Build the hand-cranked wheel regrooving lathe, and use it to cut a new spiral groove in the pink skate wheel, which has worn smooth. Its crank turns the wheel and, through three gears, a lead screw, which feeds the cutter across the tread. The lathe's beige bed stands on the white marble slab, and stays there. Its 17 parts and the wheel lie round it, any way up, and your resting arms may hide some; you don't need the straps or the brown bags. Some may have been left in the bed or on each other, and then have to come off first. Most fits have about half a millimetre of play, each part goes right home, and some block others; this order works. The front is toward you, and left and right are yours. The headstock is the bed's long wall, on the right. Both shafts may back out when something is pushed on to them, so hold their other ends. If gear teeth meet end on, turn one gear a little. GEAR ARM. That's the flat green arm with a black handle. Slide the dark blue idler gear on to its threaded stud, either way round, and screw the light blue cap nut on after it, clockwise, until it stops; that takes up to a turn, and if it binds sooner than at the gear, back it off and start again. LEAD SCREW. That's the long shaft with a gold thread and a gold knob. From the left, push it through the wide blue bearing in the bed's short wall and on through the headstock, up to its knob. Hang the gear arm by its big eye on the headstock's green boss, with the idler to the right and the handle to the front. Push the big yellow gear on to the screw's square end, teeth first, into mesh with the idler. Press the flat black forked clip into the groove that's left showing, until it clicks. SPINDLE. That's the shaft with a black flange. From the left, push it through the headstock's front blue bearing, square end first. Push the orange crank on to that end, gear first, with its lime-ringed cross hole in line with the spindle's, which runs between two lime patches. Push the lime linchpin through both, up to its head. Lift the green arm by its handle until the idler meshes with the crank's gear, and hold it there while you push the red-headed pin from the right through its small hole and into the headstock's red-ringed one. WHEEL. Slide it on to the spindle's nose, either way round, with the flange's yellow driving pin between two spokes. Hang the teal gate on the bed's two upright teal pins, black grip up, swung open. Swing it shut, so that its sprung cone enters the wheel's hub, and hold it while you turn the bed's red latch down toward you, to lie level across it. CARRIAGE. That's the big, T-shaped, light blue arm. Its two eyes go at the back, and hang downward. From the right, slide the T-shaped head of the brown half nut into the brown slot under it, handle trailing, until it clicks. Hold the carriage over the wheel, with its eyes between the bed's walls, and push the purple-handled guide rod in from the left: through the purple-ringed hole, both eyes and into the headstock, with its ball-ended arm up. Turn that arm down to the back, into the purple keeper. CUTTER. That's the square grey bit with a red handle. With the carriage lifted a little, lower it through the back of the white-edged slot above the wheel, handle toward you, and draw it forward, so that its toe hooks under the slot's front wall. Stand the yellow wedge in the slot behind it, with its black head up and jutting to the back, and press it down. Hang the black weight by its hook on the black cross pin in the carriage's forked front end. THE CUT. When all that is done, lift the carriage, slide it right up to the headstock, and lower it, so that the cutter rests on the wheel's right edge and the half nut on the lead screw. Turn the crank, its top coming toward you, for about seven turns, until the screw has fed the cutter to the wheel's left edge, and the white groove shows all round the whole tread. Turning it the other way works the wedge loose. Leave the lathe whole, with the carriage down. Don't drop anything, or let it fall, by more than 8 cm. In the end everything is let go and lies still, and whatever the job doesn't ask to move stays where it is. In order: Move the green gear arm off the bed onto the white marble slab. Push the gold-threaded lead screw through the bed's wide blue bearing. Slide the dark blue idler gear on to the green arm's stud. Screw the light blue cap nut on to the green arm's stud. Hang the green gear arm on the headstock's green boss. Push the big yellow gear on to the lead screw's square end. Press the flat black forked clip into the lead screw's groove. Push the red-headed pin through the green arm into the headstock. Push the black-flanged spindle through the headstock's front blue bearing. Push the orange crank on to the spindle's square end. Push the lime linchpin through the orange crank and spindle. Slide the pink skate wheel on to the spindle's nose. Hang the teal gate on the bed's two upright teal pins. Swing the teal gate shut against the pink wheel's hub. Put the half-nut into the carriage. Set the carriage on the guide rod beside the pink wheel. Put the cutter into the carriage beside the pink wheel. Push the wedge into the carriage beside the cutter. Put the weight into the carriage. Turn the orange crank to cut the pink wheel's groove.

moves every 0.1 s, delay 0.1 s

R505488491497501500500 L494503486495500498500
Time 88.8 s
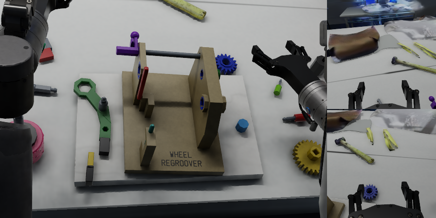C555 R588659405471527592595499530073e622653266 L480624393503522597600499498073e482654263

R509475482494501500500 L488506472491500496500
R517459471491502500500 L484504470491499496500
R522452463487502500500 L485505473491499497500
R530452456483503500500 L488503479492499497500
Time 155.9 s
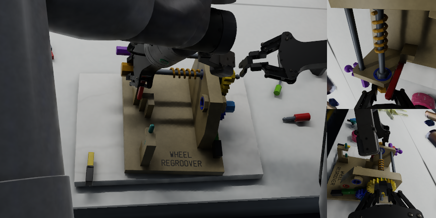C555 R568647380406534501492473596014e659591313 L519662380477588542506544411024e483558313

R501499501
R501498502
R501498502
R501498502
R501498502
hold
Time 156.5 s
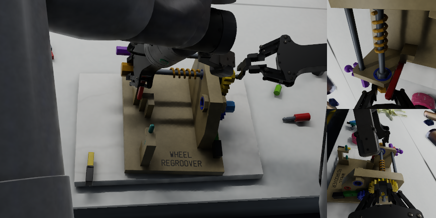C555 R568647380406533501493475596014e659592313 L519662380477588542506544411024e483558313

hold
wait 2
R501503501500500501490
R501505501
R500509500
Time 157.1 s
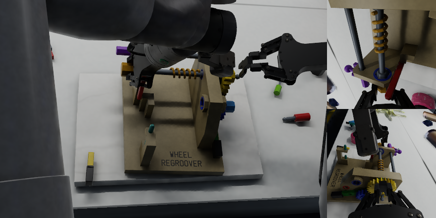C555 R569647381405533502493474596014e659592313 L519662380477588542506544411024e483558313

R499509500
R498509501
R497508500
R497507499
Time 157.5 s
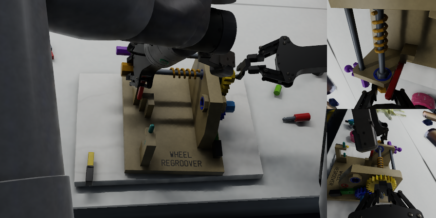C555 R568650381405532502493474596014e658594314 L519662380477588542506544411024e483558313

R498507499
R499508500
R499509501
R500507501
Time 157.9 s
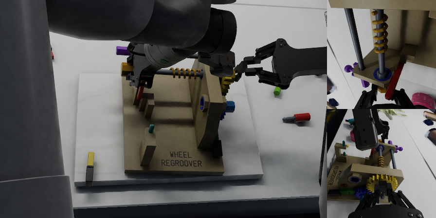C555 R568652381405532501493474596014e657595315 L519662380477588542506544411024e483558313

R500504501
hold
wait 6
R500503500
R500505501
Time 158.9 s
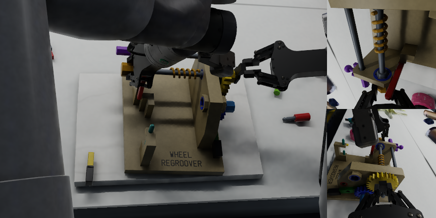C555 R568653382405532502493474596015e656595315 L519662380477588542506544411024e483558313

R500506501
R500507502
R500504501
hold
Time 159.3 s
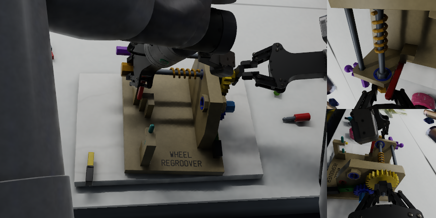C555 R568655382405532502493474596014e655597316 L519662380477588542506544411024e483558313

hold
hold
R500501500500500500516 L501501500500500500516
R500501500500500500516 L500501500500500500516
R500501500500500500514 L500501500500500500514
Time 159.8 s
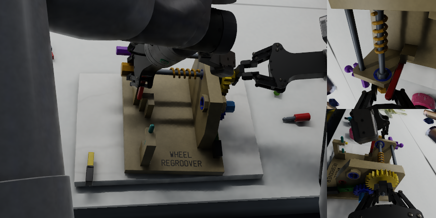C555 R568655383405532502493474596021e655597316 L519662381478588542506544411030e483558313

L495501499
R506497499 L497495496
R514495499 L500488493
R519492500 L504483492
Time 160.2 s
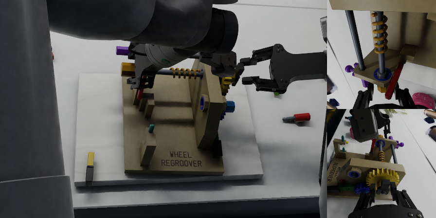C555 R569656382405532501493475596030e655596316 L519661380478588542506544411038e483557313

R519491501 L504483492
R525496502499501493500 L501487483
R532502503497501486500 L499491473
R544511503496501482500 L489500457499500502500e484489489
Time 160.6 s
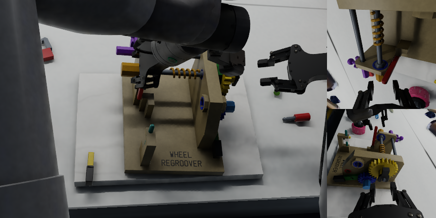C555 R578655382408539501492477597030e658594313 L520655375477588542506545411038e480553310

R553521504496501480500 L480505446498500503500e480489487
R560530506496501480500 L470510449505497487500
R560533507496501480500 L469514456513494469500
R555538506495501479500 L463520457514492463500
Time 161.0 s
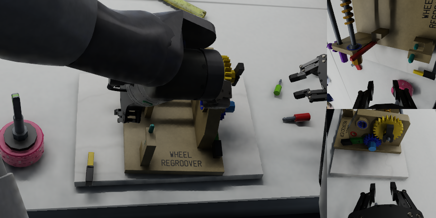C555 R600665383422563498487487598030e660590313 L512656358487587548514550414038e463554301

R550539506495501479500 L462523457512493465500
R533535504495501480500 L460523465509492471500e431559393
R519532501495501481500 L460522473507492476500e457565389
R506516500498500489500 L468519483505492479500
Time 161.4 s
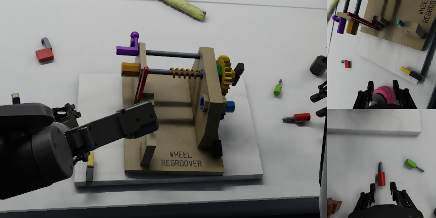C555 R617681384444583494487498599030e655591317 L498663346521573565543553427038e429573266

R501503501500500497500 L475516488504493482500
L479510492506494484500
L480510491505494484500
L475513492507494479500
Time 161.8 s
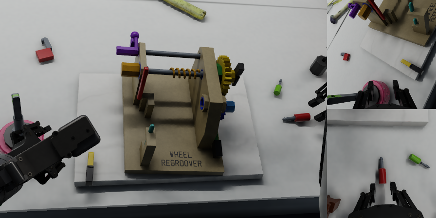C555 R618684384449586493487500599030e653591318 L489667342533560573561545435038e425587239

L470515493510493476500
L468519495509492475500
L474520498509494475500
L479520505510495475500
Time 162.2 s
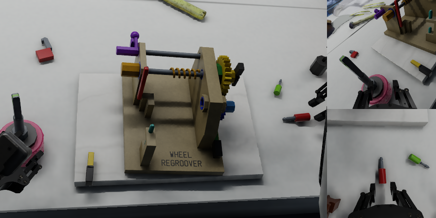C555 R618683384449586493487500599030e653591318 L479669342543532584580529448038e426588239

L482521507510495474500
L490518510507497477500
Re497495503 L496516513505498481500e509544511
Re497495503 L500508508503499490500e503531488
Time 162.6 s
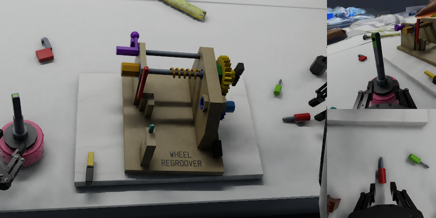C555 R618683384449586493487500599030e653590318 L473674347544505589589505455038e427595263

L495504503502498495500e501517485
L495504499
L498501500
hold
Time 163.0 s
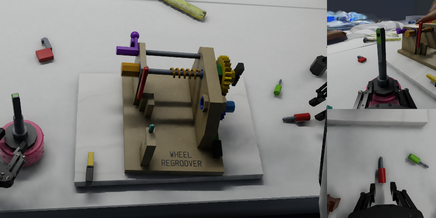C555 R618683385449586493487500599030e653589319 L473675348544500590590500456038e428602261

hold
hold
hold
hold
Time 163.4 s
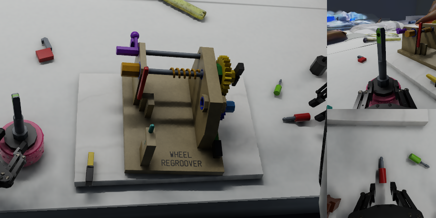C555 R618683384449586493487500599030e653589319 L473675348544500590590500456038e428602261

hold
R495507499 L504500508499499500500
R490514499499499501500 L508500516499498501500
R489517496 L511497518
R491516496 L510498515e502507500
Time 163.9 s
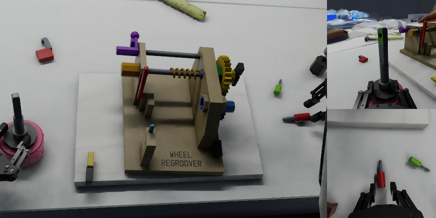C555 R616686385449585493486500599030e651591320 L474676352542501591591501458038e429603262

R496509498499501500470 L505499508500500499462e501506495
R499504498499501500470 L501501501499499499462
R501501499500500500482 L499502498499499500474
R500501499500500500485 L500502499500500500477
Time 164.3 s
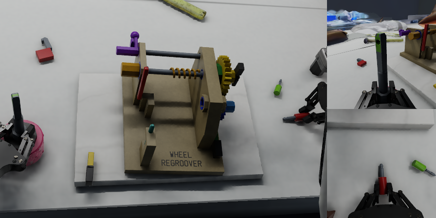C555 R614689384449585492487501599016e650593321 L476675356542501591591500458024e429604262

R500501499500500500485 L500502498500500500477
R500501499500500500485 L500502499499500500477
L500502499
L500502499
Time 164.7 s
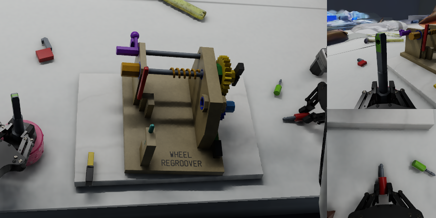C555 R614689384448585492487501599016e650592320 L476675356542500591591500458024e429604262

hold
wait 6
R493487497507500502490 L500497499
R486473494514500505490 L500493499
R470466484521499508490 L500484499
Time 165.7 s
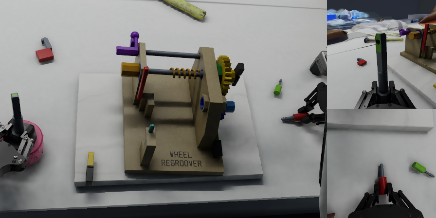C555 R613687383447585498487494599015e655590317 L476675355542502591591500458024e428603261

R457469477525499509490 L501476501
R446478466524499510490 L501469504
R442486464524500510490 L501467505503500499490e496489481
R443495465522499508490 L501476505503500499490e498495486
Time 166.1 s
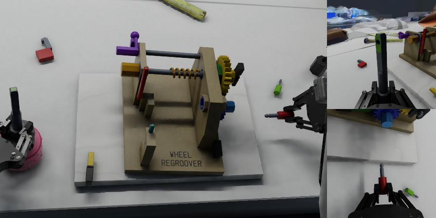C555 R596678375439574527489458590015e670584301 L476668354542504591591500458024e427599257

R446501466520499507490e505516490 L500487503
R457503477518499506490e499517499 L501494502
R467505484515500506490 L501493502
R484504493507500503490 L501493503
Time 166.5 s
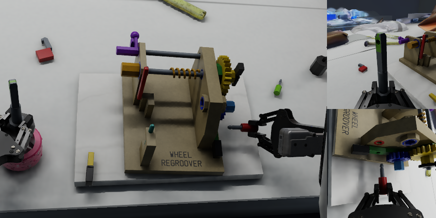C555 R576677366432557547494432573015e672588297 L476666355542503591591500458024e426598253

R495504494 L500493503
L500495502
R501499503 L500497501
R501499503 L500498501
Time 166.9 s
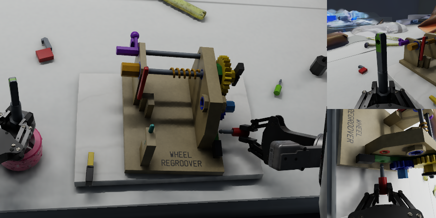C555 R573678364431554549495430571015e671590298 L476664355542502591591500458024e426598253

R501499502
R500498502
hold
hold
hold
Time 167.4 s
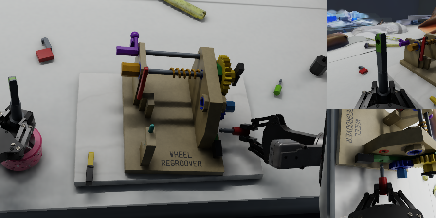C555 R574678364431554549495430571015e671590298 L476664355542501591591500458024e426597253

hold
R498501500 L503500501496503512490
R497502500 L506500501492506523490
R495502499 L514494506490508529490
R495502499 L526493509488510532490
R494501498 L538490513489511531490
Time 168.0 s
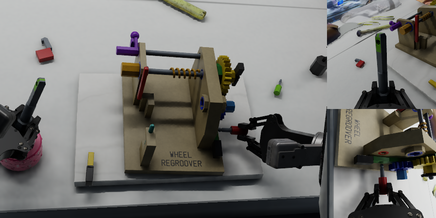C555 R573678365432554549495430571015e670590299 L481667356545529584582523448024e425591249

R494500497 L542490514490510529490
R495501496 L547491513490511527490
R496502497 L549491513489511527490
R497502499 L550492514489511530490
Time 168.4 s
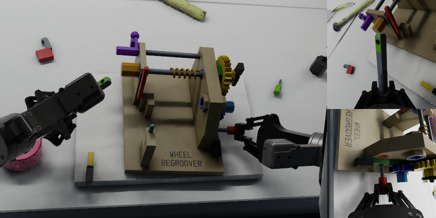C555 R571678364432554549495429571015e670590300 L496666360536562570559544432024e427591258

R498502500 L553492515489512532490e532510589
R498501500 L552494514488512532490e548499596
R498499500 L548496515487511531490
R497499499 L538500511489510525490
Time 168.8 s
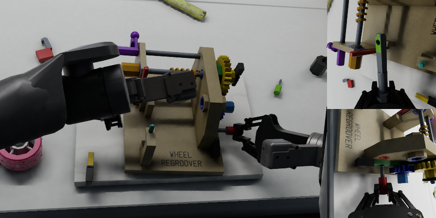C555 R571678364432554549495430571016e670591300 L515665364511585552525548416024e440592290

R496500499 L528501509492509518490
R496500499 L509502504496504510490
R496500499 L501500504499501504490
R497500499 L496502501
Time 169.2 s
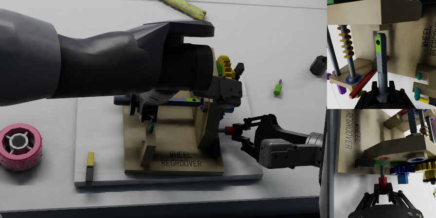C555 R570679364432554549495430571016e669591301 L525666366498590543506543410024e458581309

R498500499 L498501500
R498500499
R498499499
R498499499
R498500499
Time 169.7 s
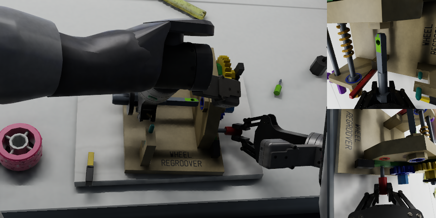C555 R570679364432554549495430571015e669591301 L524666366497590543506543410024e459581309

hold
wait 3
R500495496 L503500500
R500490493 L506499501
R500486492 L508499501
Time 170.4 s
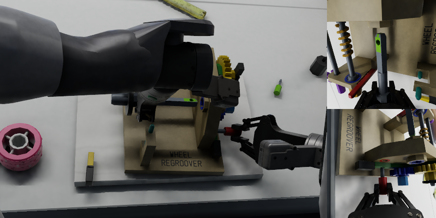C555 R569677363432554549495430571015e670590300 L524666366497591542506542410024e459580309

R501486492 L507499501e509489505
R501491495 L506499501e511487505
R500497498 L506498503
R500500500 L505499502
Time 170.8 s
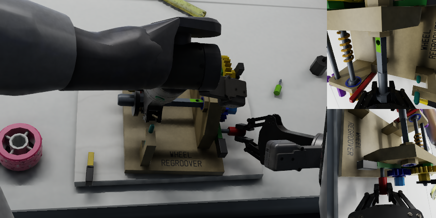C555 R570673361431554549495430571016e672589297 L527666366497591542507542410024e462577310

L503500501
hold
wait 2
R498499500 L508500500
R497499500500501499490 L514501500499500500490
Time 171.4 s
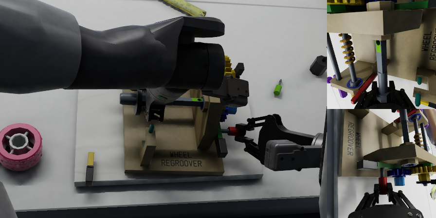C555 R570673361432554549495430571016e672589297 L528666367497591542506542410024e464577311

R495499500 L523501501
R493499499 L528501502e528494512
R495499499 L525500502e526491510
R498499500 L517498504
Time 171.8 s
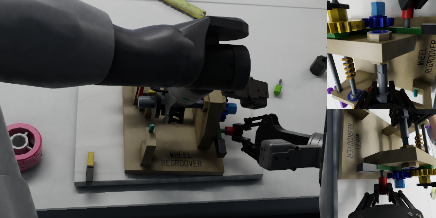C555 R568673361433555549495430571016e671589298 L537666366497591541507541409024e471577315

L510499503
L507500501
L507501500e512487502
L508500500e515483502
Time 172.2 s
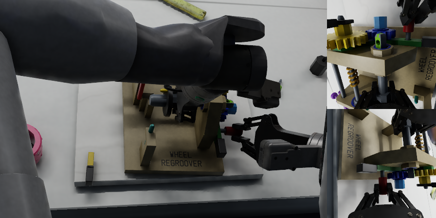C555 R568673361433555549495430571016e671589298 L541666367497591541507541409024e476576316

L505499501
L503499501
hold
hold
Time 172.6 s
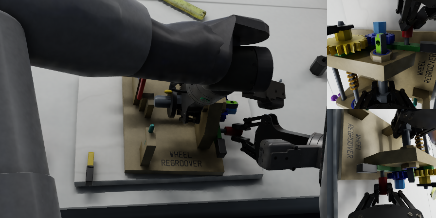C555 R568673361433555549495430571016e671589299 L543666367497591541506541409024e479572317

R495499499 L507500501499500501490
R490499499 L514500501499499502490
R490499499 L515500502
R492499499 L512500501e520486501
R496499500 L505500501e514485499
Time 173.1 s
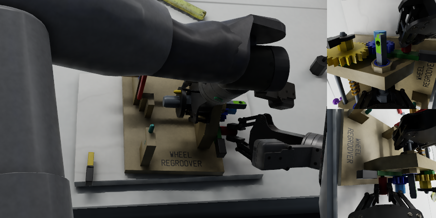C555 R565673360433555549495430571015e670590300 L547666368495591540507540409024e484572318

R498499500
hold
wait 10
R499499500501499500516 L500500500500500501516
R500499500501499500516 L500500500500500500516
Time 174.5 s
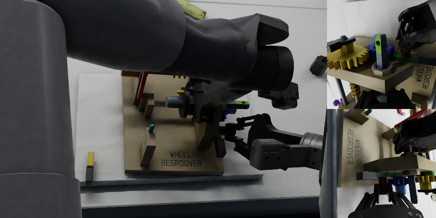C555 R565673360433555549495430571016e670590301 L548666368495591540506541409024e487568317

R500500500500500500513 L500500500500500500514
R504503501 Le510484497
R508498497 L502493495e511477495
R512494493 L500483496
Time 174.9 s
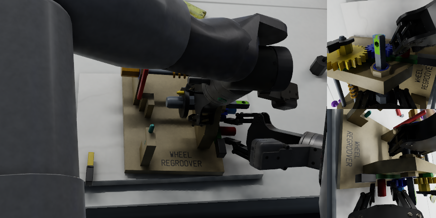C555 R564672360432554549495429571030e670590300 L548666367495591540507540409039e488566317

R514491491 L502481489499499500500
R514491491 L504480485498499500500
R519488493495501497500 L506476492506507491500e481472486
R524485494491502495500 L507473499513516481500e456473479
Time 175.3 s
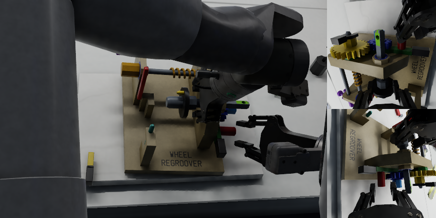C555 R570669357433556548494431572030e674587293 L549658364497591542505542409039e486560314

R539482503489503493500 L497471509522518476500
R552484507487504491500 L495472515528516473500
R563488515488505491500 L484484512529513473500
R567493518488505492500 L476496509529511474500
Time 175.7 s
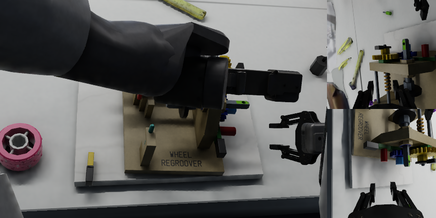C555 R586665355441571538489447584030e678583282 L551643372539562568504573431039e463559305

R570499519488505492500 L464514502525510480500e447558475
R569502519489505492500 L456525497523510486500e455562474
R568506518489504492500 L451535493521514491500
R568509517488504492500 L452544488520519497500
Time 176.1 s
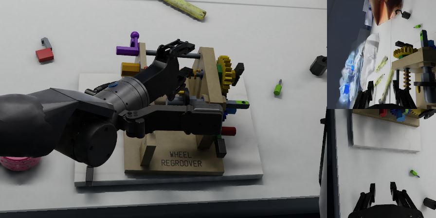C555 R612665360451583526488464593030e680582277 L540643373566517574515593466039e445578297

R566512518487504491500 L467546483517527500500e497541496
R565515517486505490500 L481547478514534501500e508547505
R559521517492503494500 L496532486509530501500
R555527515e494511516 L510520494505525502500
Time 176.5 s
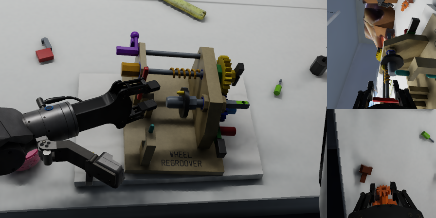C555 R638670367462592512489482598030e677582285 L530659364591501541505599486039e444593295

R541531507e495514511 L512505499503514501500e513517509
R525532503499502500500 L504502503500503500500e499514495
R511520501 L498498503
R506508498 L499498502
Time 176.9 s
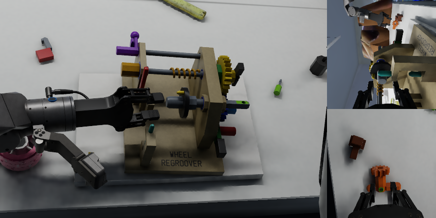C555 R651680371462592512490482598030e675585290 L533662362597501524501600490039e448600299

R502502498 L500498502
R501502498 L500498501
R501502498 L500498501
R502502498
